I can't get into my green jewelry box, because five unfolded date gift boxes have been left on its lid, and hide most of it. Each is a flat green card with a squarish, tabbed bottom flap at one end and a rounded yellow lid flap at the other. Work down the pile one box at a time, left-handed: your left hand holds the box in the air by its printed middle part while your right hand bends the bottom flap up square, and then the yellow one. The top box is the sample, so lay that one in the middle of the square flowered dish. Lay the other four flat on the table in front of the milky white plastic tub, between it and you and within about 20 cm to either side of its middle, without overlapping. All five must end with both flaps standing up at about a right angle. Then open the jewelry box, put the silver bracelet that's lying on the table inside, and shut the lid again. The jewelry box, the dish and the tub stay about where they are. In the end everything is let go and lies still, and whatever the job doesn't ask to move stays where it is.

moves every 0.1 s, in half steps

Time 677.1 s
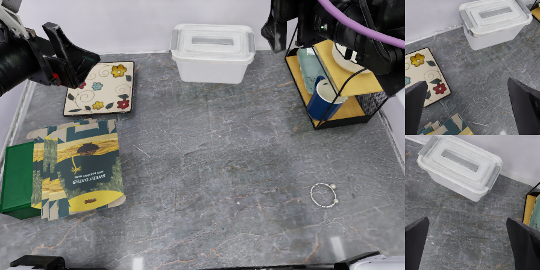C561 R537585360459533585590501543085 L443588344541521589591492460085

R474514505494494508471 L494508492496498502471
R448528507487488517471 L491518484492494502471
R435536511485484521479 L487522481492492502479
R417540510483480527500 L483526475490490504500
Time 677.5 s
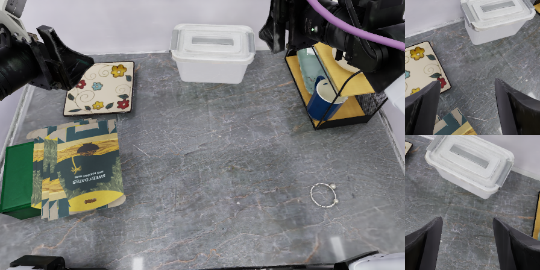C561 R532590361455537581589508546056 L443591342539525589592491462056

R410536508482478531500 L481522471490490504500
R418524504487480529500 L483518473492490504500
R414524502484480531500 L483522471490490504500
R412526500482480533500 L481526469490490504500
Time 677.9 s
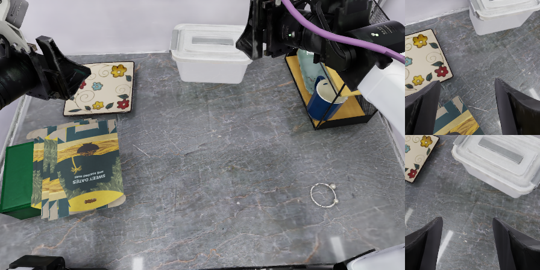C561 R521597361444539573583522552056 L441594339534529589594491467056

R420520500485482529500 L483524471490490504500
R416526494482480531500 L481526469490490504500
R414528490480480531500 L479526469490490504500
R422522490483482529500 L483524473490490504500
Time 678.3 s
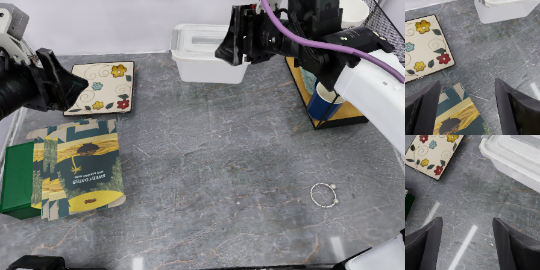C561 R512602361435539565576536554056 L439597335531534589595491470056

R418524488481480529500 L481526471488490503500
R417528484477478529500 L479528469488488503500
R429520485481482525500 L481526471490490504500
R425526476477480525500 L479528469490490504500
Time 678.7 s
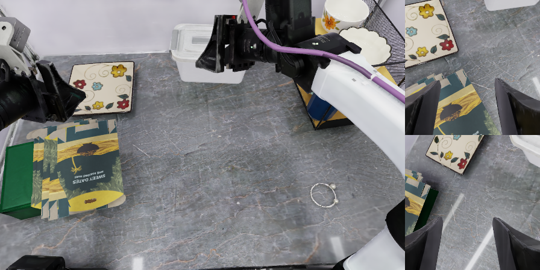C561 R501609359426540555567550555056 L437601331527539588596491475056

R423526472475478527500 L480528467488488505500
R435518477479482525500 L481524473490490504500
R431528471475480525500 L479528471488490505500
R428532464471478525500 L480530467488490505500
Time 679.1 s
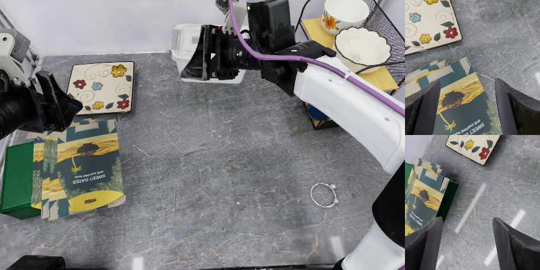C561 R491615355418539543557564552056 L435605327522545587598492479056

R439520469477482521500 L481526471490490504500
R436526463473480521500 L480528467490490504500
R434528459469478523500 L478528467488488505500
R446520467475482521500 L481524473490490504500
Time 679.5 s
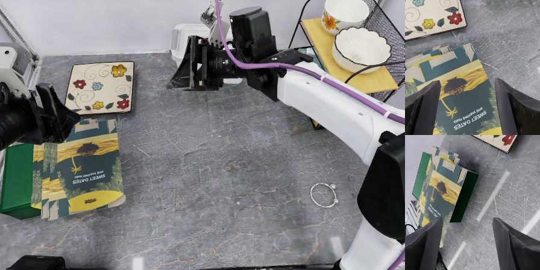C561 R483620350413537531548575546056 L433609323518549585598494483056

R444530459471478519500 L479526469488490505500
R442532451467478518500 L478530465488488505500
R454516460475480517500 L481526471490490506500
R450524452469478517500 L480528467490490506500
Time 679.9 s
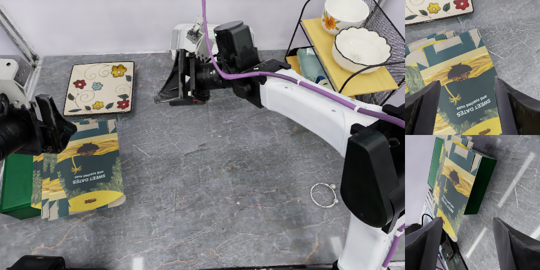C561 R476626345409536518540583537056 L430612318513554583599495487056

R449528445465478516500 L480530465488490505500
R447536437459474518500 L476536459486488505500
R445544429455472516500 L474538455484488507500
R461528444465478512500 L480528467488490505500
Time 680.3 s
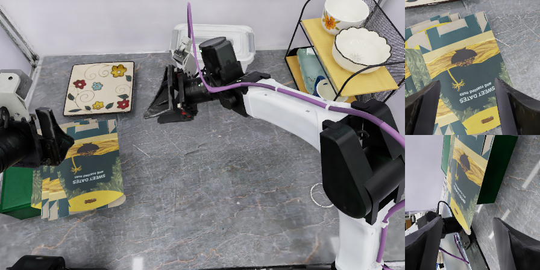C561 R468634337406534503533591524056 L429616313509559580600497490056

R468520448469480513500 L479526469488490505500
R474510455471482513500 L479524471488490505500
R474512455473480511500 L479526471490490506500
R480514463478484509500 L483520477492492504500
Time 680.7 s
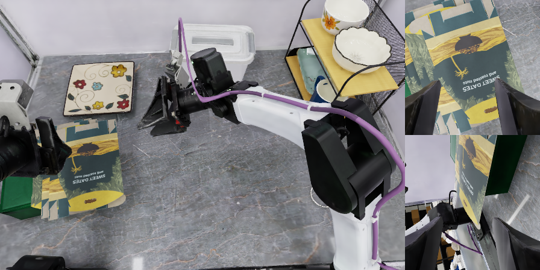C561 R465637331405530493529595513056 L427619310506563578600499493056

R484512463480484507500 L485518479492492504500
R487504469484486507500 L487514481494492504500
R487504469484486507500 L487514483494492504500
R487508471486486505500 L489514483494492502500
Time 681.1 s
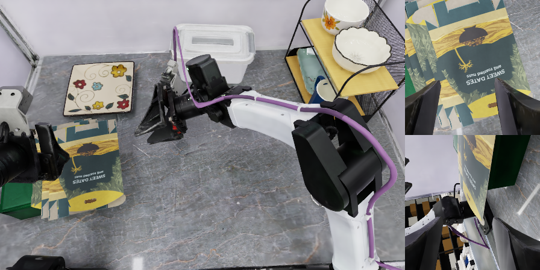C561 R463639328405528487528596507056 L425621307503564576600501495056

R489510471486488505500 L491512486494494502500
R489508473486488505500 L491512486494494502500
R491504476488488505500 L491512486494494502500
R491504476488488505500 L493510486496494502500
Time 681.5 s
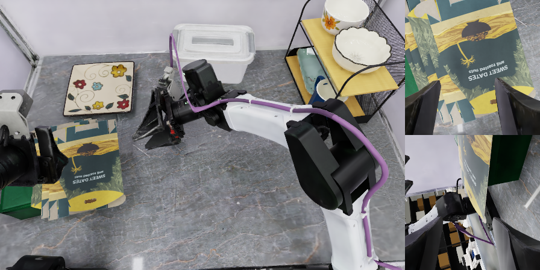C561 R462641325405527482527596503056 L425622306501566575600502497056

R495502480492490506500 L494508490
R495498484494492506500 L496506492
R497496488496492506500 L496506494
R498498490496494504500 L496506496
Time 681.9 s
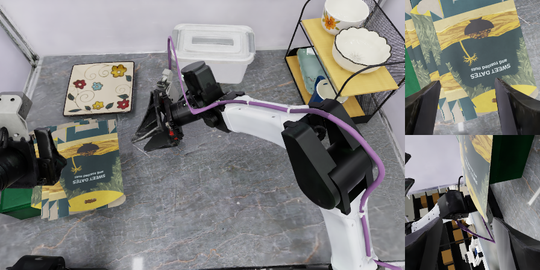C561 R461641324405526481526596501056 L424622305500566575600503498056

R499500488496494504500 L498504496
R498500490498494504500 L498504496
R498502490498494502500
R498502492
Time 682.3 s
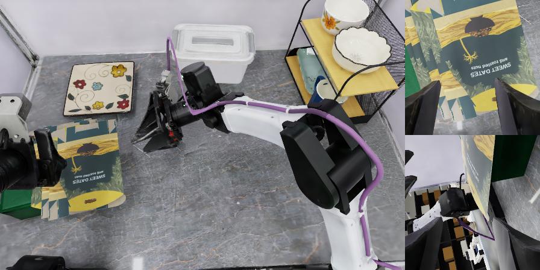C561 R461641323405525479525597500056 L424623305499567574600502499056

R500502496
hold
hold
hold
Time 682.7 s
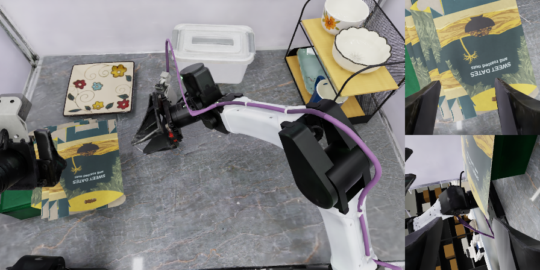C561 R461641323406524477525597500056 L424623305499567574600502499056

hold
hold
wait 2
R500496502
R500496504
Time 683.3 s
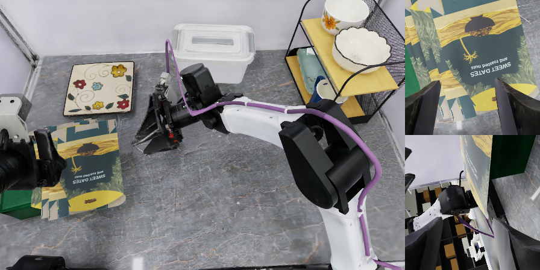C561 R461641322406525477526597499056 L424623305499567574600502499056

R500496504
R498494504
R498494502
R498494502
R498494504
R498496504
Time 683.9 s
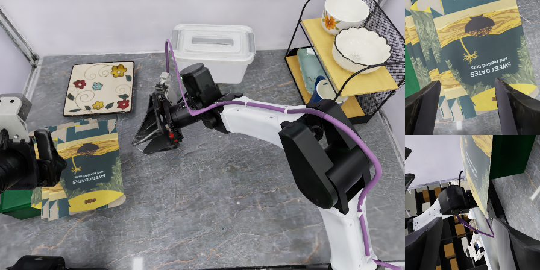C561 R461641323406525477525597500056 L424623305499567574600502499056

R498496502
hold
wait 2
R480518497497502512500
R460534494495502522500
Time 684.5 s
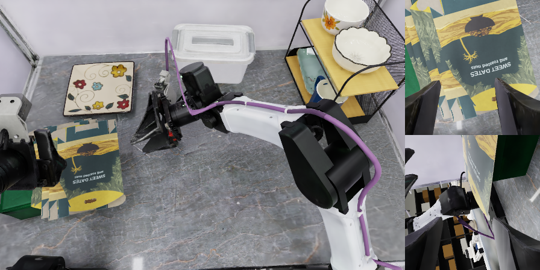C561 R461640323406524478524597501056 L424623305499567574600502499056

R462536492493502522500
R459546482489500519500
R463534482489500517500
R463518486493500520500
